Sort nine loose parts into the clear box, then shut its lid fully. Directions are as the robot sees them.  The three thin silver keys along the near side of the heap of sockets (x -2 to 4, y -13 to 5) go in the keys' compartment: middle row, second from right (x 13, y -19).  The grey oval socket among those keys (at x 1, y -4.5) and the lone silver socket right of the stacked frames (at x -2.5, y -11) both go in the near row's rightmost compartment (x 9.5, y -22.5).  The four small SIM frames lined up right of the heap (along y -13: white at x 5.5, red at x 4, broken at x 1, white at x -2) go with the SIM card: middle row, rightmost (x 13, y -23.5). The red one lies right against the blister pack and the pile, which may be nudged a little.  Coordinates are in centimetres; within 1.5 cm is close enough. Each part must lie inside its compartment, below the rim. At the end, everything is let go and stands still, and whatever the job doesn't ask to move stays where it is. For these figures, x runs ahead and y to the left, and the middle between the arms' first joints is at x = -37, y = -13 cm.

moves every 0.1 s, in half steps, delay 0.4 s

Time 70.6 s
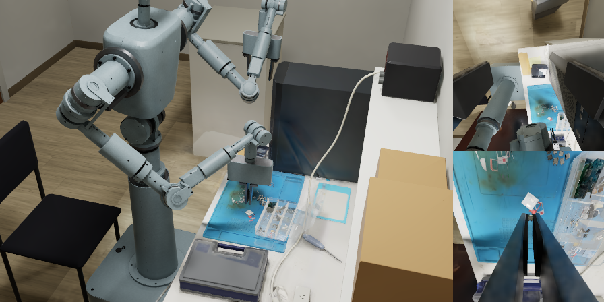C535 R523816617501600500597499475004e457765568 L533756755497600499593503463088e521743701

R515526471
R508522487e493508509
R501516496e490510514
R499508503
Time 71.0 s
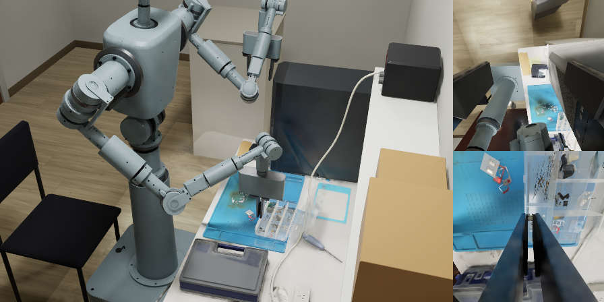C535 R531819603501600500594499467004e458764561 L533756755497600499593503463088e521743701

hold
hold
hold
R500504500
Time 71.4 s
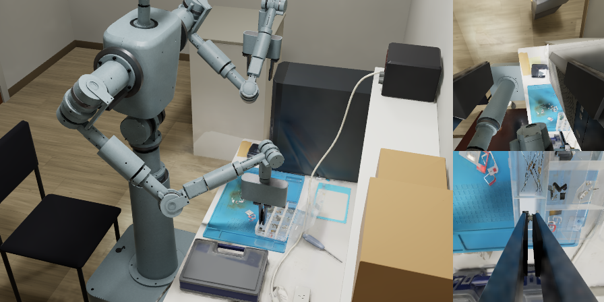C535 R532822601500600500594500467004e457765561 L533756755497600499593503463088e521743701

R500506500
R498506501
R498508501
R500508500
R500508500
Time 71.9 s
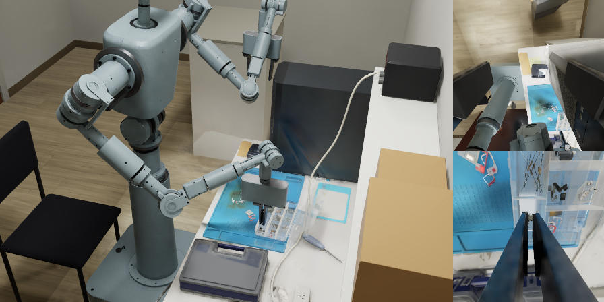C535 R532823601501600500594500467004e457765561 L533756755497600499593503463088e521743701

R500512500
R500516500
R498516501e492508513
R498516501e493508515
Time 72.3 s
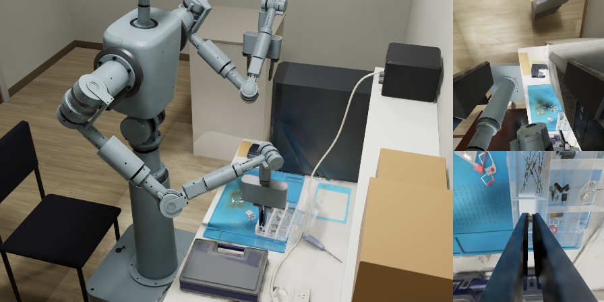C535 R532824601501600500594500467004e456765562 L533756755497600499593503463088e521743701

R499510503501502502505
R500502500500502500505
hold
hold
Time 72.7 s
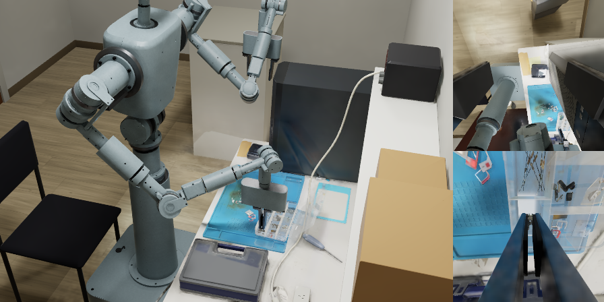C535 R532828601501600500594500467004e455766563 L533756755497600499593503463088e521743701

hold
hold
hold
hold
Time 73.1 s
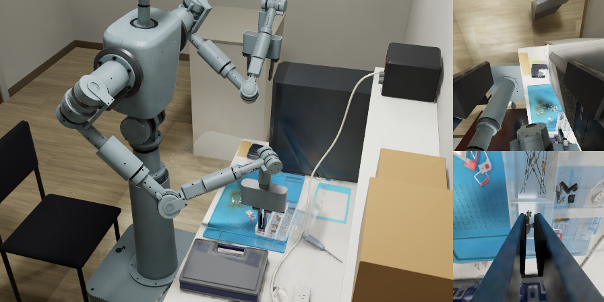C535 R532828601501600500594500467008e455767564 L533756755497600499593503463088e521743701

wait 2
R500490500
R500480500
R503474501
R502472499
R500462511
R499452522
R499466532501520502510
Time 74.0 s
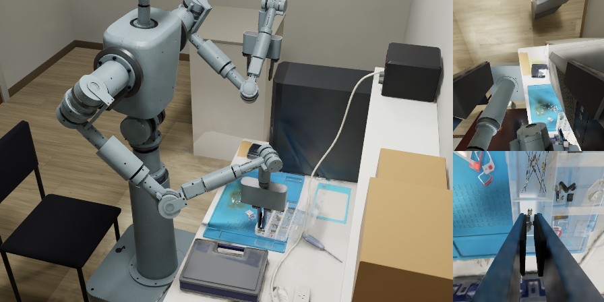C535 R531825601500600500594500466008e456766564 L533756755497600499593503463088e521743701

R497486539501542502510
R494494553503564503500
R491498565504580505500
R489502576502582506500
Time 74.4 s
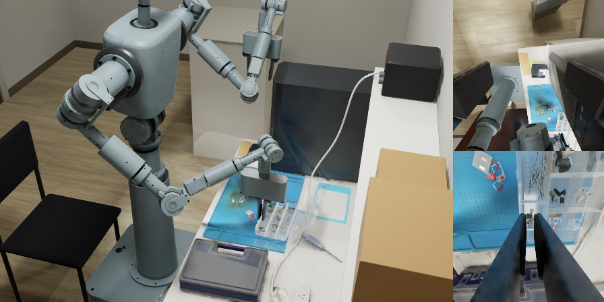C535 R531817605500600500591500460016e457765567 L533756755497600499593503463088e521743701

R486502586500584506500
R487502588501584508500
R487502588501582508500
R487504577501582508500
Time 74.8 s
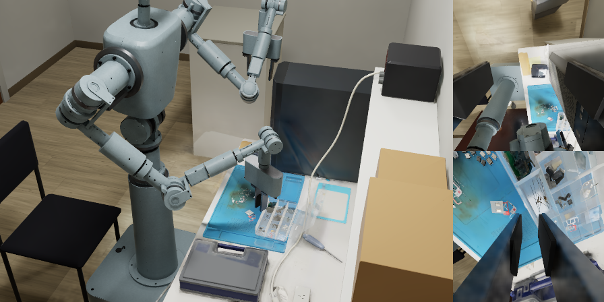C535 R529817618497600502554503416018e457765581 L533756755497600499593503463088e521743701

R489508565499582509500e500488540
R492510554497582510500e503488526
R495512540495582510500
R491528552498546505500
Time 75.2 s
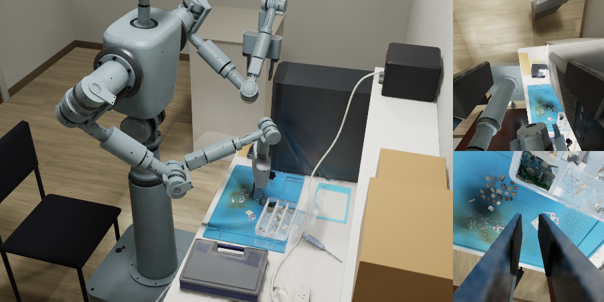C535 R527817636494600505490504401018e456763597 L533756755497600499593503463088e521743701

R488544562501510502500
R493552539
R497552516
R498536505
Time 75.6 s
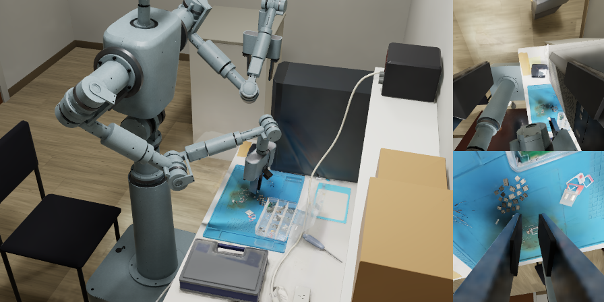C535 R525821647491599507440500420018e455760604 L533756755497600499593503463088e521743701

R500520500
R500510500e507502485
Re507502485
R502500495
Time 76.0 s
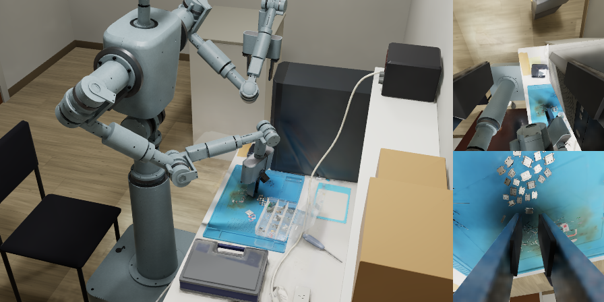C535 R524832653490599507439500421018e456760604 L533756755497600499593503463088e521743701

hold
hold
hold
R500502500
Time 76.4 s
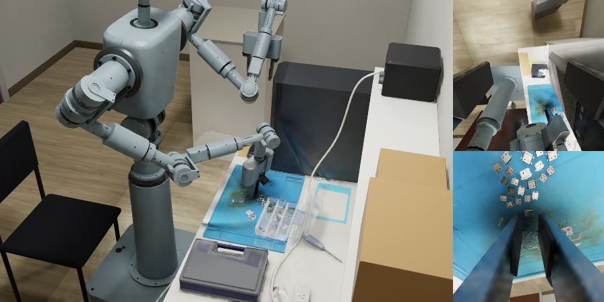C535 R524833653490599507439500421018e457760603 L533756755497600499593503463088e521743701

R500504500
R502504499
R502504499
R500504500e510500481
R500504500e512500479
R502504495
R500504500
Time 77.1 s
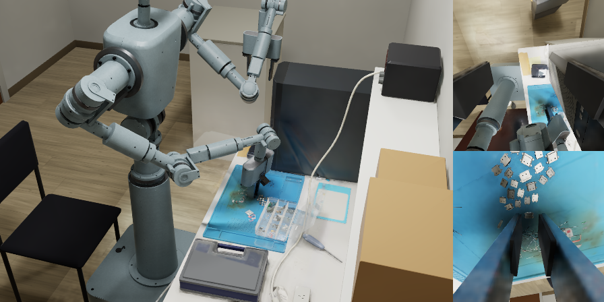C535 R524834653490599507439500421018e457760602 L533756755497600499593503463088e521743701

R500504500
hold
R500504500e509498484
R500504500e510498481
